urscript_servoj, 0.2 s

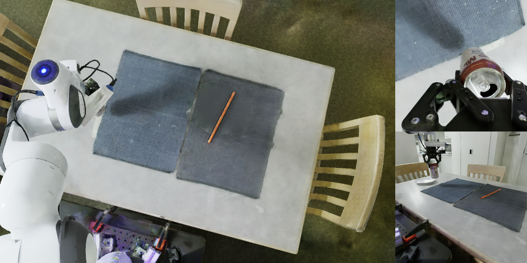R joints 12 20 11 -117 -5 137 -41, 548 230 157, 0 0 -100, -91 41 0, 65. Camera 391 -190 1253, 14 3 -99, 26 -97 1
servoj([0.2040, 0.3512, 0.1977, -2.0489, -0.0885, 2.3961, -0.7197])
rq_move(68)

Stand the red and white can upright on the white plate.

servoj([0.2346, 0.4140, 0.2425, -1.9585, -0.1145, 2.3549, -0.8192])
rq_move(69)
